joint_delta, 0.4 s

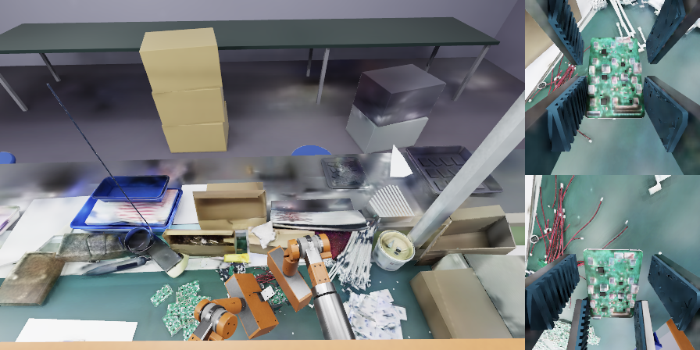R joints 108 -113 -95 -73 -20 93 71, 339 -72 118, 0 0 -100, -87 -50 0, 58. L joints -69 -110 127 -97 5 56 37, 318 -34 116, 32 -57 -76, -88 -48 0, 43. Torso joints 359. Base. Camera 60 -1 954, 69 0 -73, -1 -100 0

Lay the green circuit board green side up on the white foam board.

R503500502489500518493501 L506512501480492502503457
